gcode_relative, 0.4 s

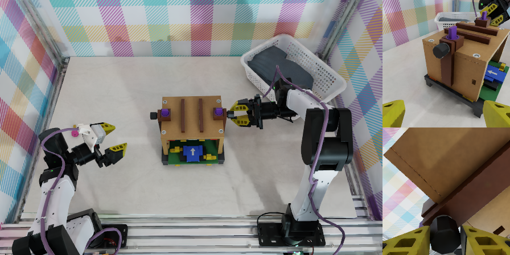R 350 -139 171, 0 99 -16, -65 -12 -75, 26. L 259 225 190, 59 -79 -20, -80 -60 -1, 69. Camera -159 -6 967, 50 1 -87, -1 -100 -1

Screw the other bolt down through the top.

T1 G91 G1 X0.5 Y1.3 Z-0.3 A-4.9 B42.2 C-9.7 S21.5
T2 G91 G1 X0.0 Y0.0 Z0.0 A0.0 B0.0 C0.0 S69.2
